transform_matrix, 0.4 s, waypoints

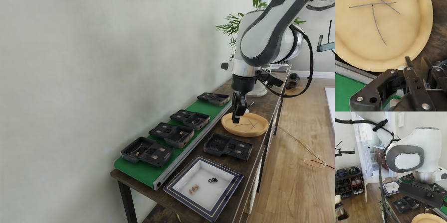R 538 -160 67, 8 4 -100, -43 90 0, 20. Camera 380 463 390, 55 -73 -42, -82 -57 -7
matrix: -0.900 -0.427 0.082 0.538 -0.426 0.904 0.038 -0.160 -0.090 -0.001 -0.996 0.067; gripper: 0.020

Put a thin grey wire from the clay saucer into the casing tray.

matrix: -0.642 -0.766 -0.006 0.536 -0.766 0.642 0.001 -0.221 0.003 0.005 -1.000 0.052
